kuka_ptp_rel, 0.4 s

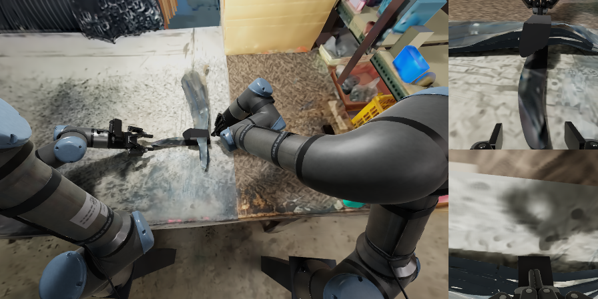R joints -55 -124 -101 -30 122 116, 540 41 46, -13 56 -82, -97 -23 0, 0. L joints -49 -111 -129 -62 39 128, 485 316 33, 26 -81 -53, -95 -31 0, 65. Camera 103 -35 761, 45 3 -89, 7 -100 0

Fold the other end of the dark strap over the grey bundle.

R: GRIP(0.0)
L: PTP_REL {A1 -0.89, A2 -0.73, A3 -0.37, A4 2.08, A5 -0.45, A6 -1.24}
L: GRIP(65.4)
